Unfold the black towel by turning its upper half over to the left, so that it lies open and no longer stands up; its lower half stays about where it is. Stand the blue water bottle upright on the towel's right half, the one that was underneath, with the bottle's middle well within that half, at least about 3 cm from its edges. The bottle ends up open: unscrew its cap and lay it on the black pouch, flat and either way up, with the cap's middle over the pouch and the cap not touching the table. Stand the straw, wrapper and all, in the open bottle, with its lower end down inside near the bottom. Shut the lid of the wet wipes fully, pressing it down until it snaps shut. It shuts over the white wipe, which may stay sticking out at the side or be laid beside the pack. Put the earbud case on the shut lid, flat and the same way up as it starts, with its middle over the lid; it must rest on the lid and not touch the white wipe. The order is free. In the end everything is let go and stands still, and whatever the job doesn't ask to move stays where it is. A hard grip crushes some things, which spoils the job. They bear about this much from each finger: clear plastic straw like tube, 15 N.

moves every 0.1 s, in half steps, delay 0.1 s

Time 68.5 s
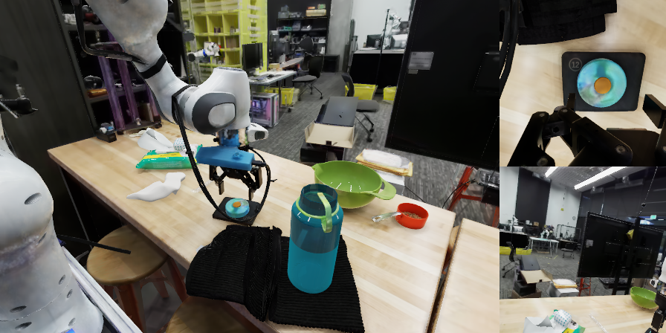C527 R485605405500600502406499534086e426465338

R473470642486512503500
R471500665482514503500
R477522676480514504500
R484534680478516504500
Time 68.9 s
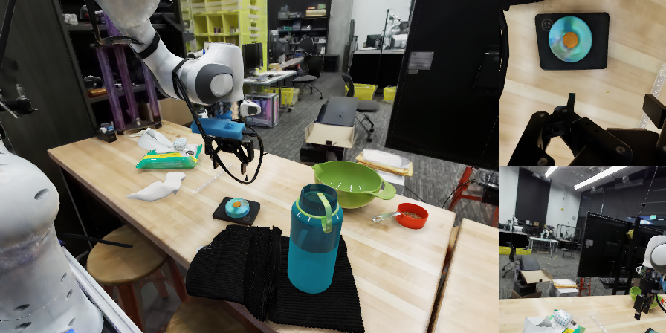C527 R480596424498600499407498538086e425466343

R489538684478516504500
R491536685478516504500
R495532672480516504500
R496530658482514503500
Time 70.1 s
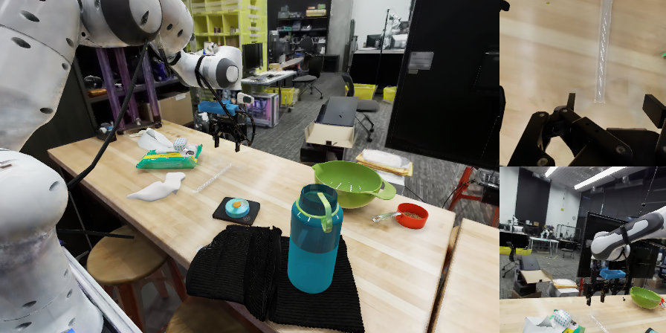C527 R475601471492599487412499547086e434491377

R498508498496504501500
R498508500
R500504500
hold
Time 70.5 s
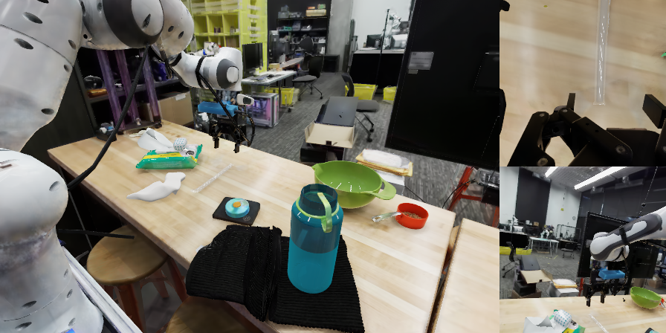C527 R474602471492599486413500549086e434492378

hold
hold
hold
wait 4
R502522500500500500460
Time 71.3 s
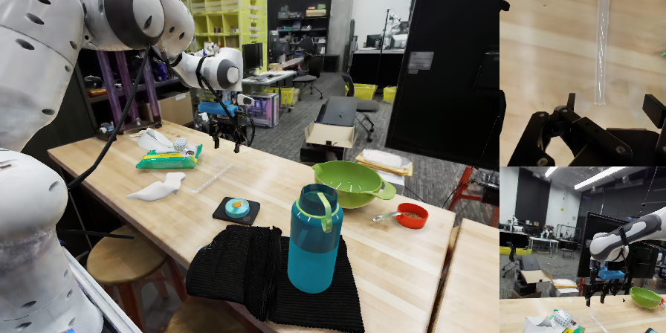C527 R474602471491599486413500549086e434493378

R504546501500500498460
R504568501500500498460
R507582505500502498460
R508580509502500498471
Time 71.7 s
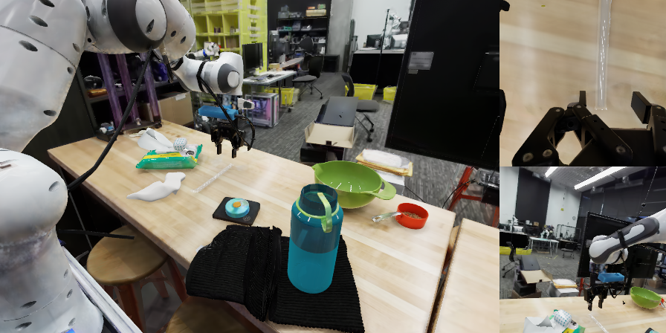C527 R474607470491598484413500549057e435494379

R508570511504500497481
R509550515506500497491
R509534515506500497500
R509518515506500497500
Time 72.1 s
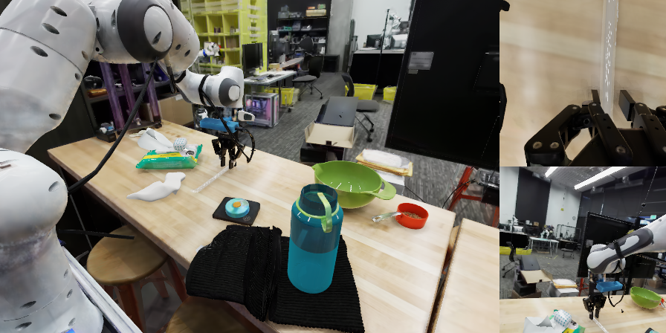C527 R474616470490598483413500549032e436499382

R509510515506500497500
R509506515506500497500
R509506515506500497500
R506506511
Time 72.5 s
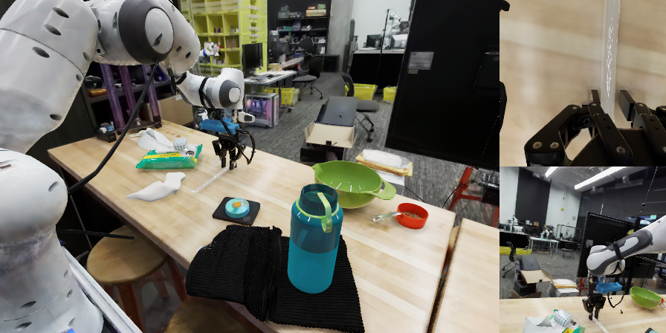C527 R474617470491598484413500549032e436499382

R503506506
R503504504502500500479
R500502500500500500479
R500500500500500500482
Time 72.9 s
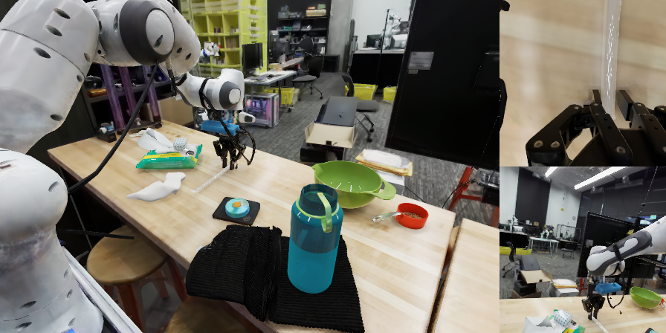C527 R475618471492599485413500549024e436500382

R500498500500500500492
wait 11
R500472498
R500444498
R498408490
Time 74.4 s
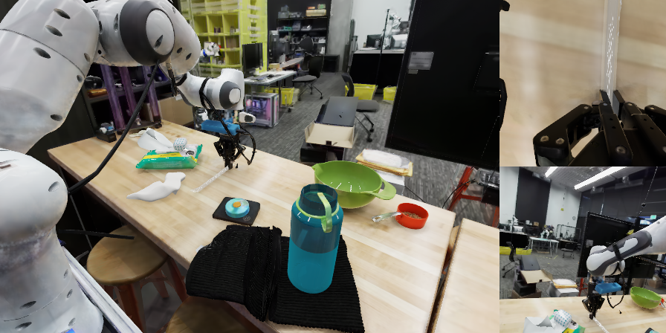C527 R475617472492599486413500550011e436499382

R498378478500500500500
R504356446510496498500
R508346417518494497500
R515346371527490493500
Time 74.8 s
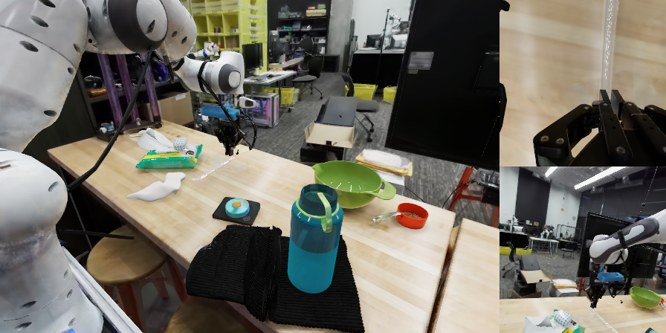C527 R477602473493599490413499549011e434492376

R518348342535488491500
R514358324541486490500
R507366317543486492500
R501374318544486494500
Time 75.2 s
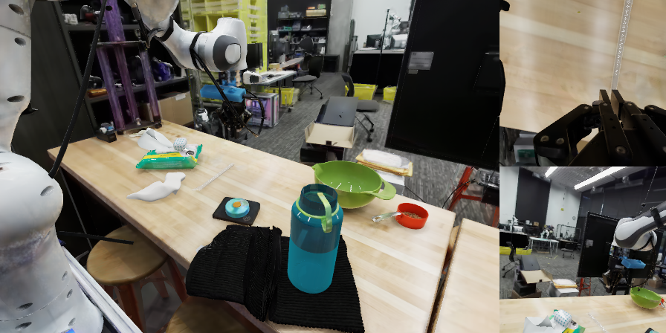C527 R484579458499600507411497545011e429473355

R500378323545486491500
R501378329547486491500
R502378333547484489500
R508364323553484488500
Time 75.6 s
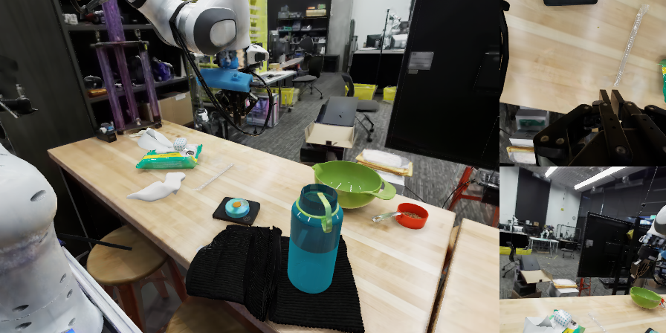C527 R489560435503596527408492538011e417462328

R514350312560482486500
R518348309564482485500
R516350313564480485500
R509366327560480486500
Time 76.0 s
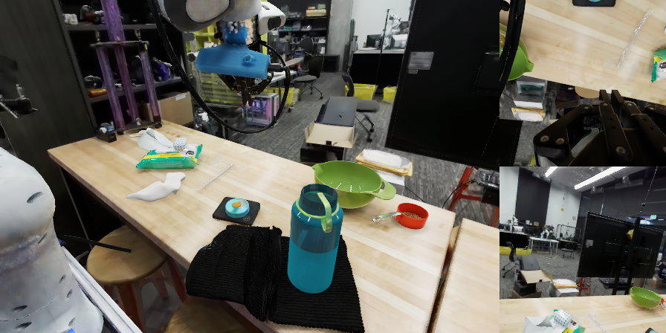C527 R497537409508585552405491530011e403463300

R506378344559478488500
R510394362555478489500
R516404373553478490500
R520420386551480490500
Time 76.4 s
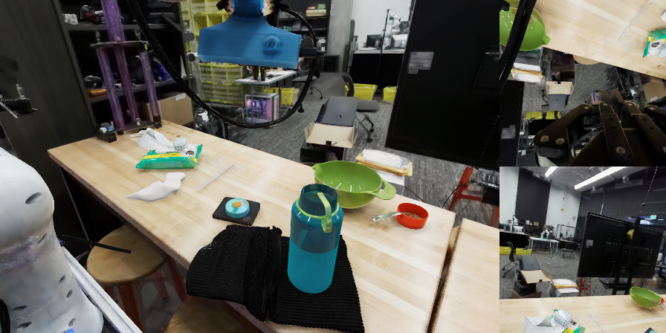C527 R503519384510568573403492521011e393473277

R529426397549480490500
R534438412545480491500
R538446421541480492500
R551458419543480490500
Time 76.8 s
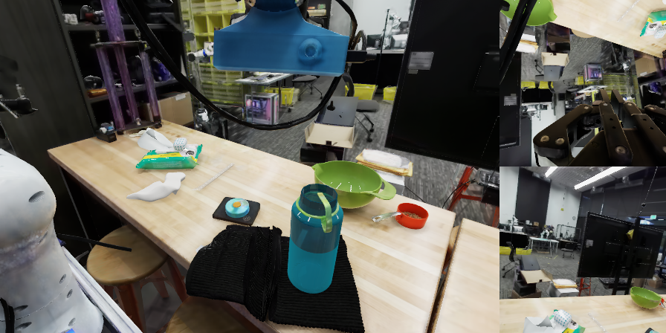C527 R509509366509551586401493514011e392481265

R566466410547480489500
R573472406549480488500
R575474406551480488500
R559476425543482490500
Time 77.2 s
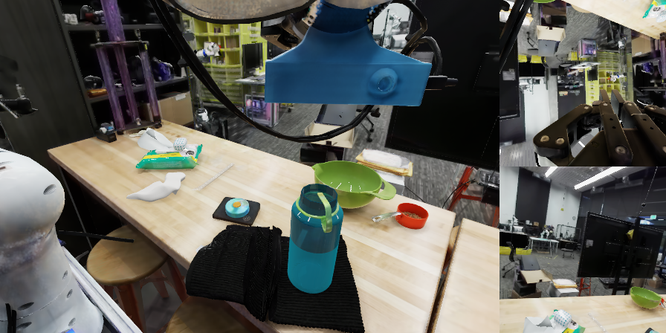C527 R519506351505533594400496507011e400488257

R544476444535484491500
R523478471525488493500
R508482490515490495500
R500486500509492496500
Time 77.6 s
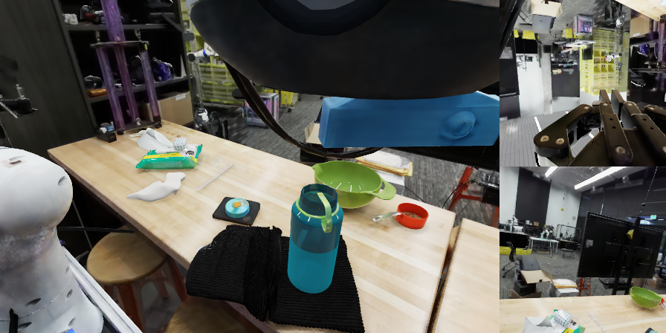C527 R526504342502519598400498503011e408495251

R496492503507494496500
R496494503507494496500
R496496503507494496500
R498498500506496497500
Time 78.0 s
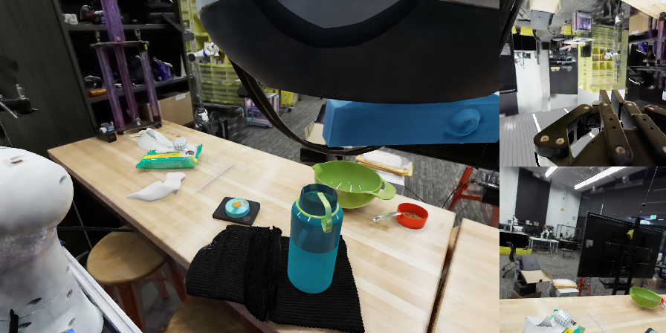C527 R526503342501518598400499501011e408496251

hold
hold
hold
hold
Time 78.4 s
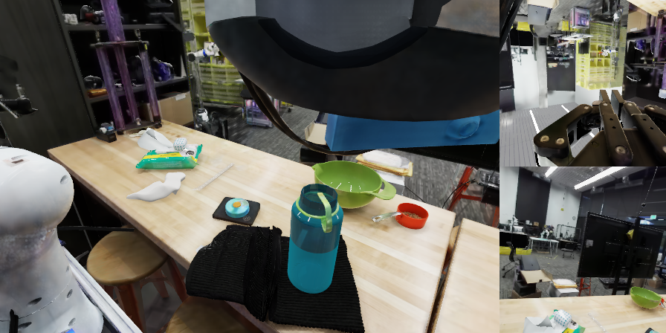C527 R526503342500516599400501500011e409496250

hold
hold
R484508522493502504540
R468518543483506505540
R440532579471510508540
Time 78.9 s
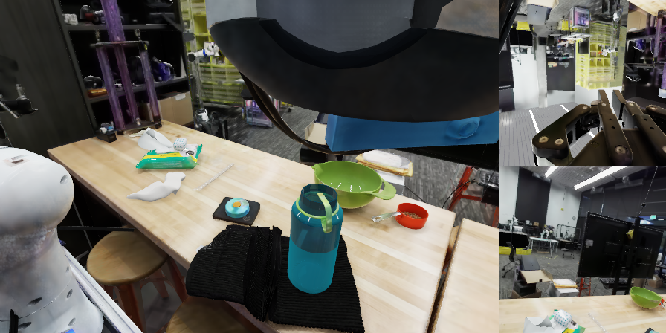C527 R525503343499516599400501499019e408495251

R423548605458518512540
R421562607454522513540
R429576597454524513540
R436590588454526513533
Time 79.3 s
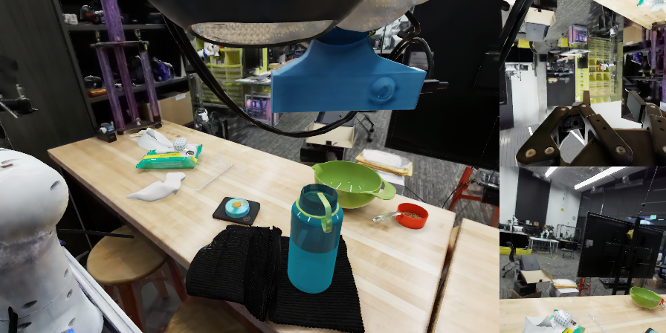C527 R514505357500529596400498501058e401490255

R437596586456526513523
R432608591454528513514
R425618598453528511500
R419636606449528510500
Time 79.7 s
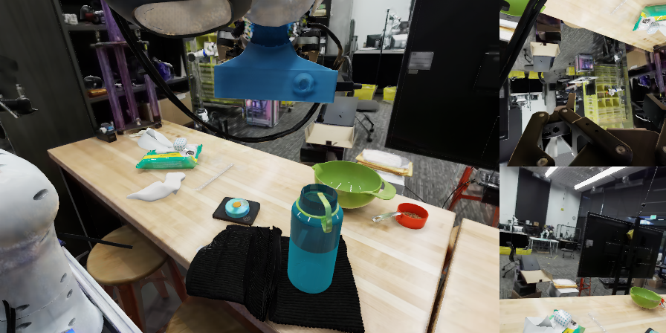C527 R503516373504548588401492509086e392482264

R414650611445530511500
R409666616441532510500
R405676620439532510500
R412676615440530508500
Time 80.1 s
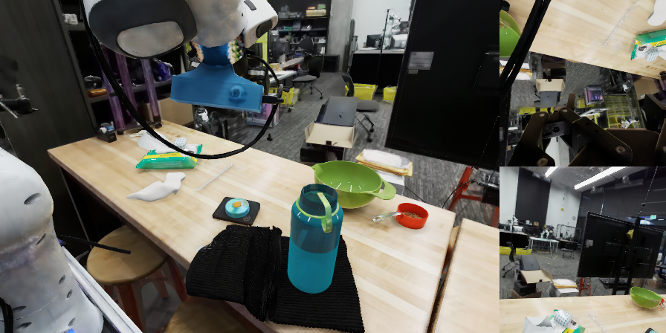C527 R486536393507569572403489520086e389475275

R423668609444530505500
R434654603448528504500
R440644601452526503500
R443642605454524503500
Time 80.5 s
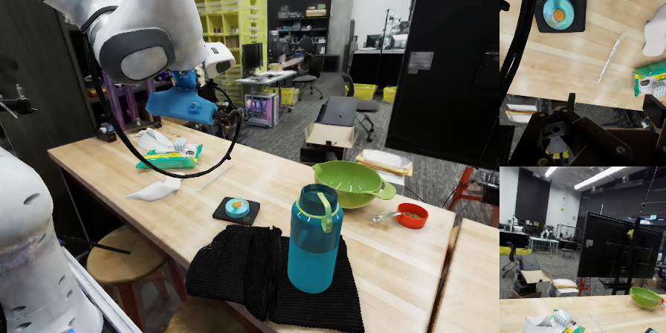C527 R470560410509586549406490533086e393465294

R445640613456524503500
R445646617458522504500
R444652621460522506500
R464636599474518505500
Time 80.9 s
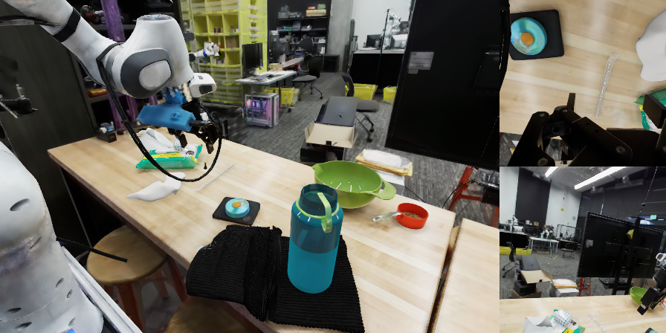C527 R457580424510596525410498543086e402460318

R482618575487514505500
R501592549496510503500
R510570529502506500500
R508540521504504497500
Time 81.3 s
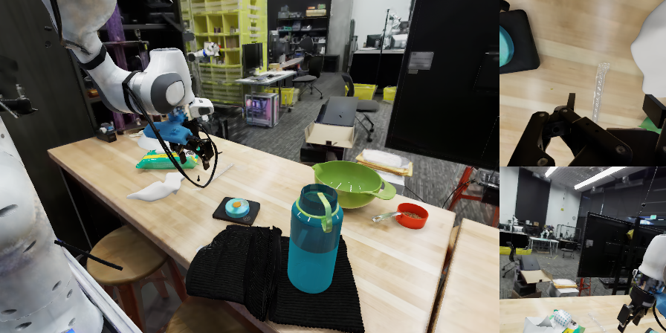C527 R453598433507599514412500548086e416462337

R505518515505504495500
R503500514505504495500
R504494511507504495500
R504492509507502495500
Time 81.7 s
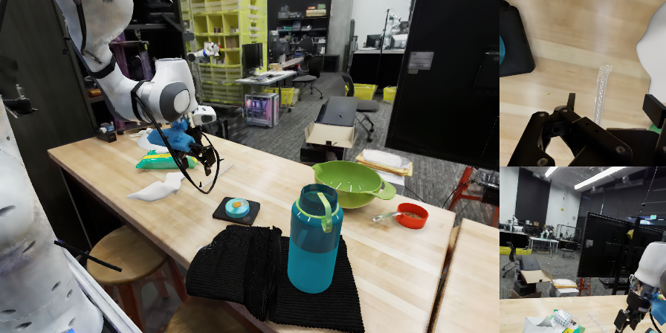C527 R454603434506599513412499548086e421464341

R502494508505502495500
R501496504506502497500
hold
hold
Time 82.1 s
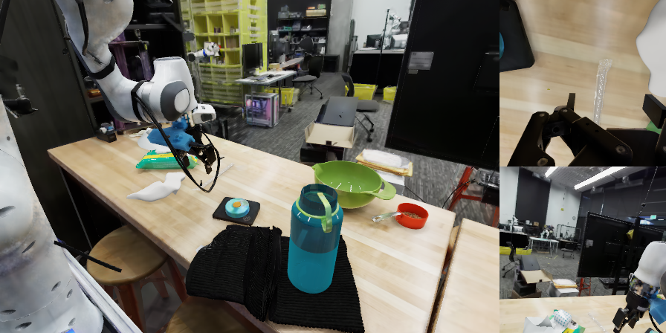C527 R454602435508598515413500549086e421464341

R499500494
R499500494
R499498496
R500498498
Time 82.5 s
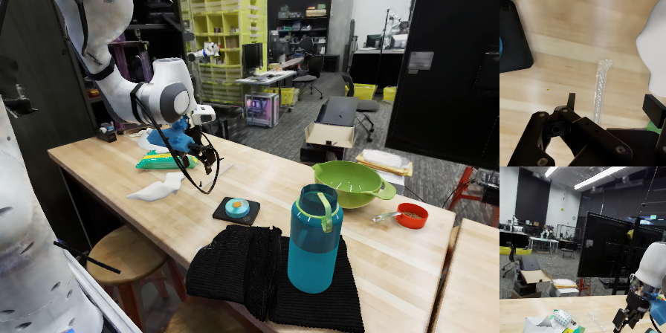C527 R454602435508598516413499549086e421464341

R500496498
R500496498
R500496498
hold
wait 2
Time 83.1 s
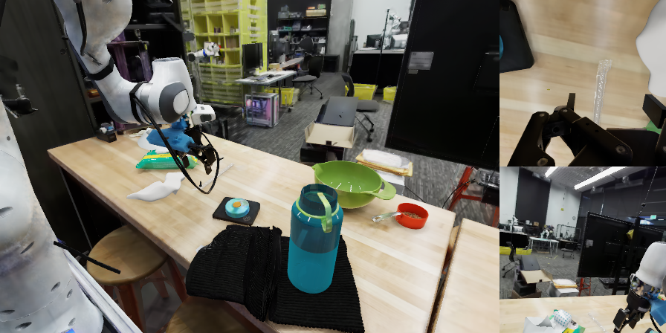C527 R454602435509598516413499549086e420464340

hold
hold
hold
R500500500498500500460
R500500500498500500460
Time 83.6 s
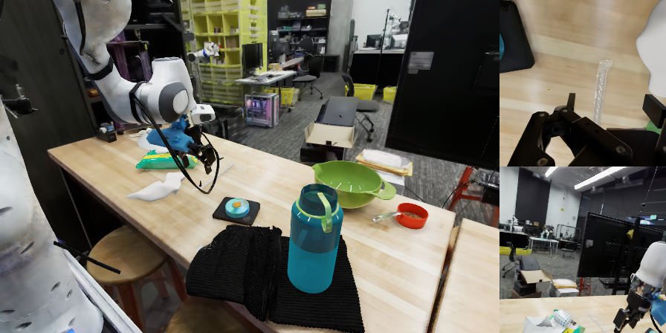C527 R454602435509598516413499549084e420464340

R500500500498500500460
R500500500498500500460
R500500500498500500471
R500500500498500500481
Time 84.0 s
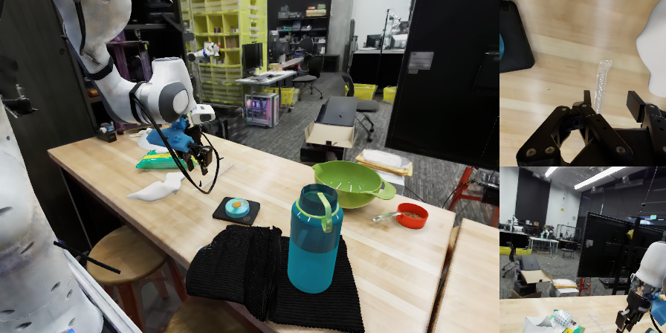C527 R454602435509598516413499549046e420464340

R500500500498500500491
hold
hold
hold
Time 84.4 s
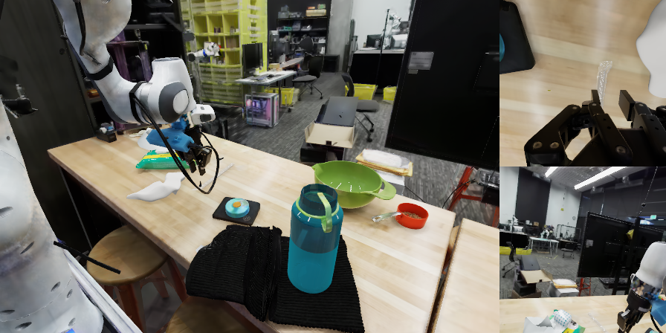C527 R454602434509598516413500549032e420464340

hold
hold
hold
hold
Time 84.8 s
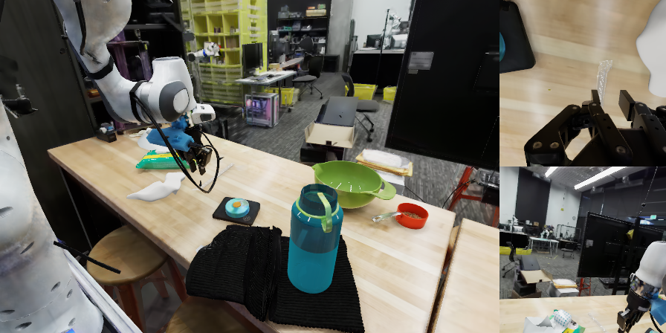C527 R454601435509598516413500549032e420464340

R500526502
R503550504
R503572504
R504586509
R505582513
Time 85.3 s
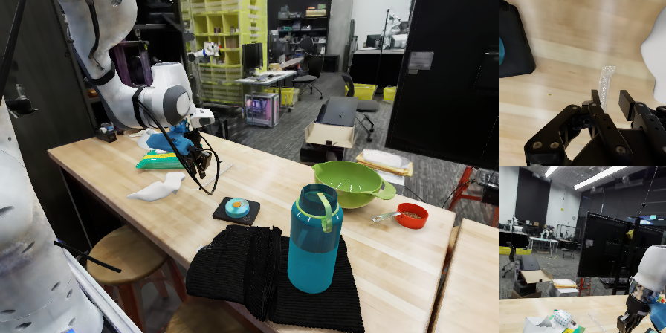C527 R454606434510599513413502549032e423465343

R503574516505500503500
R501556516507500503500
R501542516507500503500
R501526516507500503500
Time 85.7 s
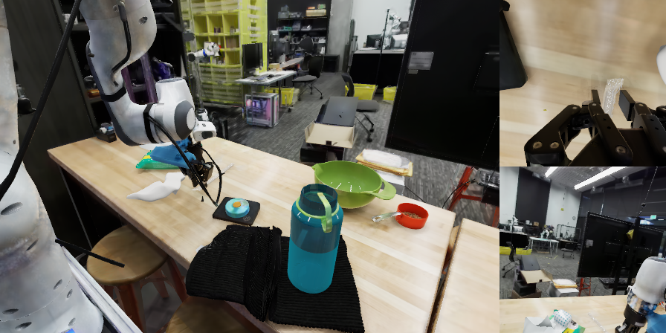C527 R454615434510599513413502549032e429469348

R501516514506500501500
R502510512
R502510510
R502510510
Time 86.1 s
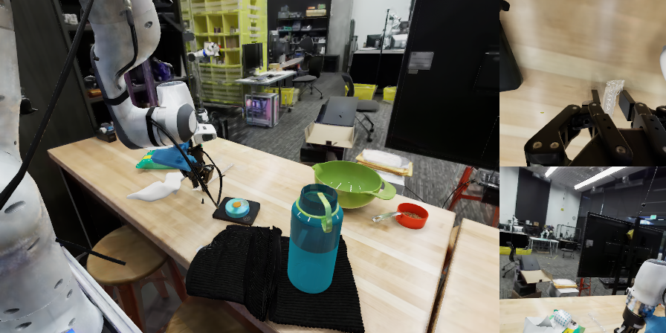C527 R454617434510599513413502549032e430470350

R502510510
R499510506505500503479
R499508504502500502479
R498504502500498502482
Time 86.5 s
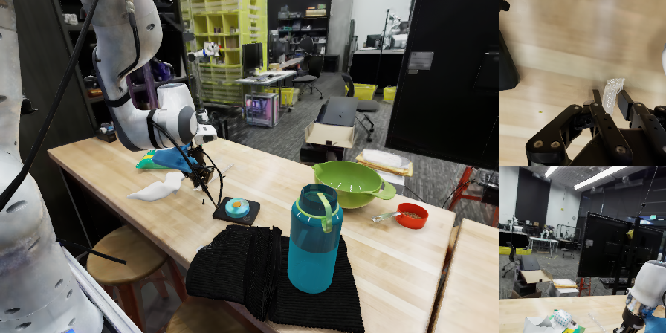C527 R454618435509598515413500549024e430470351

R500500502500498500492
hold
hold
hold
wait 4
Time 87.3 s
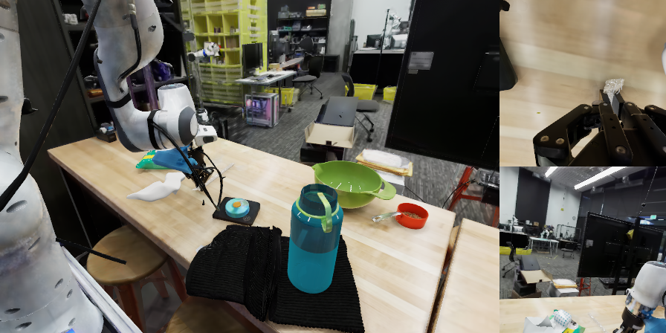C527 R454618436509598516413500549011e431471351

hold
hold
hold
hold
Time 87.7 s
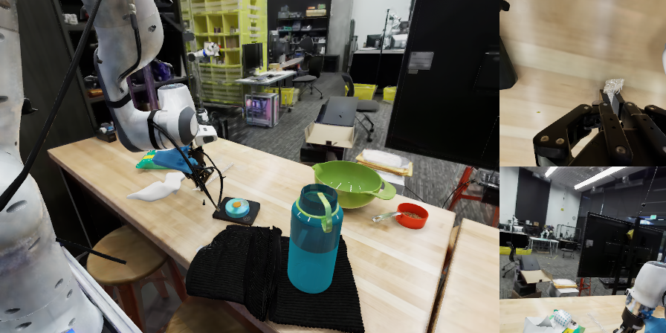C527 R454618436509598516413500549011e431470351

R500482498
R500464498
R499454496
R500444492
R500454488
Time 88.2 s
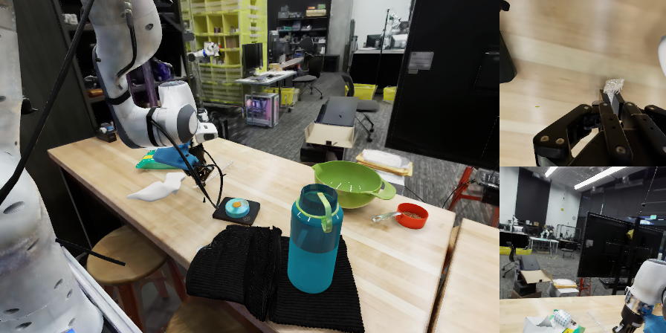C527 R454615437508598517412499548011e430470350

R499466484
R497480482
R496488480
R496492480
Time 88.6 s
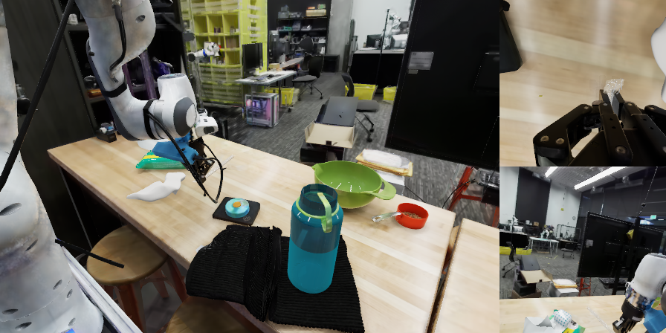C527 R455611438509598517412499548011e428468348

R494492481
R495490483
R497492486
R498494492
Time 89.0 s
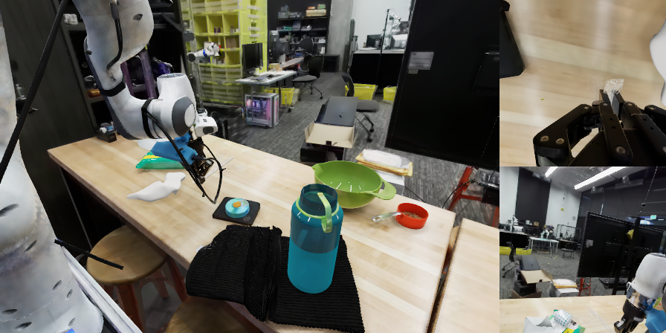C527 R454611436509598516413500549011e427468347

R499496496
hold
hold
R501502504
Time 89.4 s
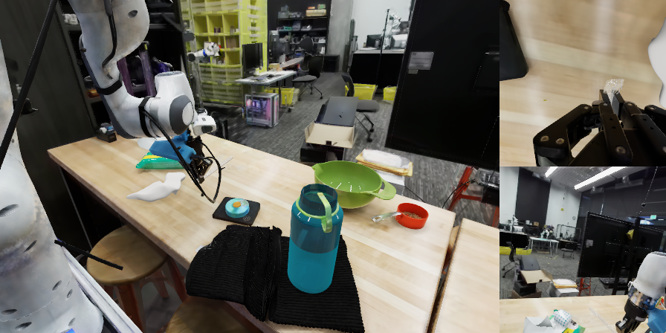C527 R454610435509598516413500549011e426467346

R501502504
R501502504
R501502504
R501502504
R501502504
R501502504
R501502504
R501502504
R501502504
R501502504
R501504504
R500504502
R500504502
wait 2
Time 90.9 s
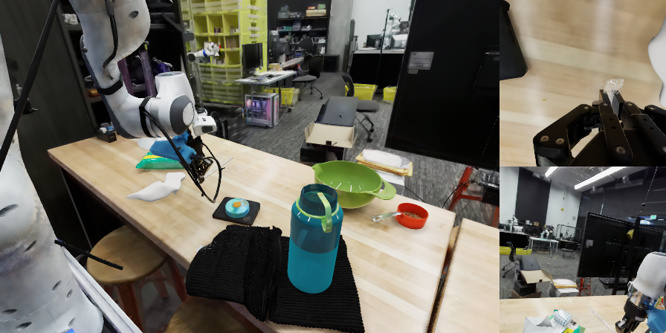C527 R454610435509598516413500549011e426467346

hold
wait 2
R502474500
R502448498
R510420488496500501500
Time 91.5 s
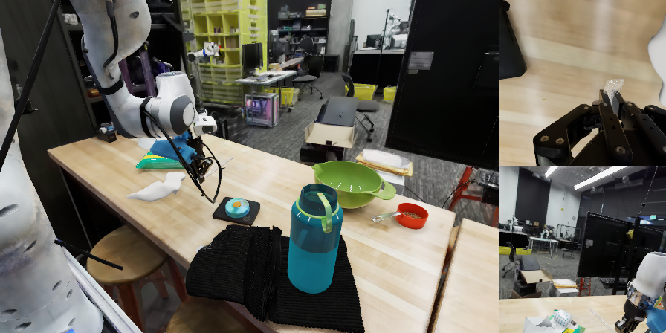C527 R454610436508598516413499549011e426467345

R517398474490498500500
R546366444476494503500
R569344417462490505500
R587338403457488508500
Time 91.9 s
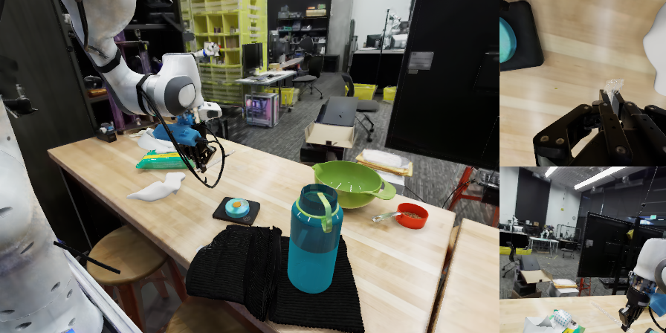C527 R458597432505600508412501547011e420464339

R593344400455488509500
R591358403455488511500
R592370407453488511500
R600372405451486510500
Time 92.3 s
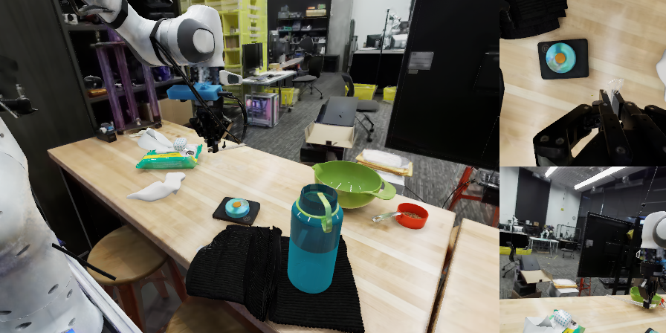C527 R471574418499599485409506540011e415461333

R608370405449486510500
R621360399443486511500
R632352393437484512500
R636354392435486513500
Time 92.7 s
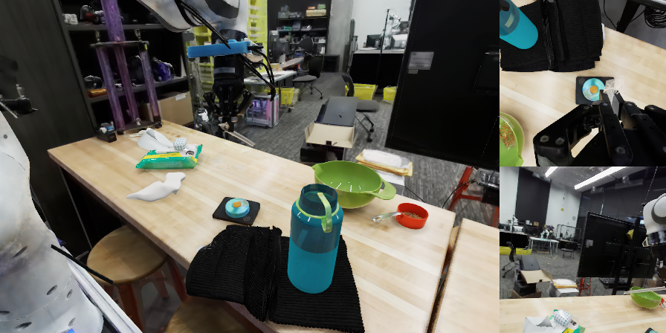C527 R485553401495591459405509530011e420463334

R632358395437486512500
R623372400441488512500
R614382404443488511500
R600394409447490508500
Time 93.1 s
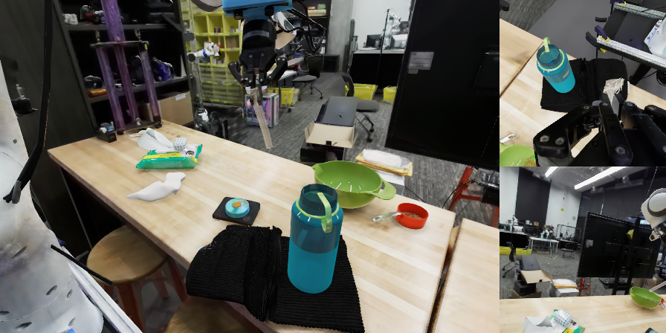C527 R502531382494573432402509518011e431467341

R591402413451490508500
R577416416454490505500
R567424417456490505500
R558432409456490505500
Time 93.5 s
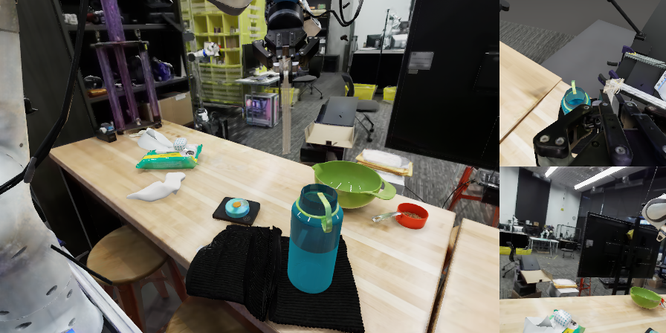C527 R514518367494554416401505511011e438471345

R553436398454488505500
R548442391452488503500
R543446386452486503500
R531454400460488502500
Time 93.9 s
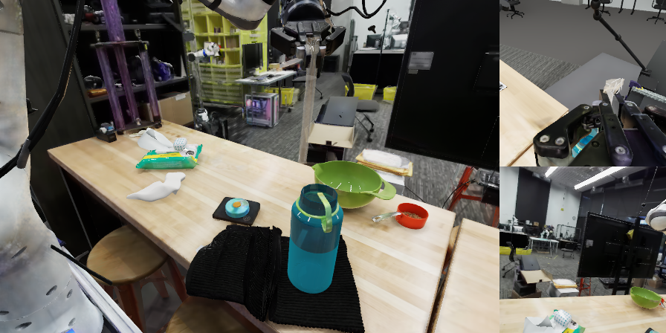C527 R523510354495535407400501505011e440471345

R521460418467488500500
R512468447479490496500
R508474468487490494500
R507480482493490493500
